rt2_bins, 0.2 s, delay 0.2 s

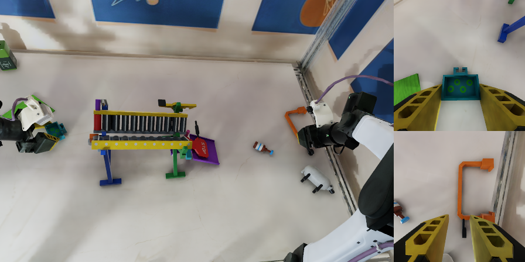R 385 -463 51, 47 5 -88, 19 -98 5, 34. L 423 307 16, 36 -62 -70, -87 -50 -1, 56. Camera -1 -2 699, 53 -14 -84, -8 -99 12

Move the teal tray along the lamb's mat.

0 128 128 128 128 128 128 159 128 128 128 128 128 128 135
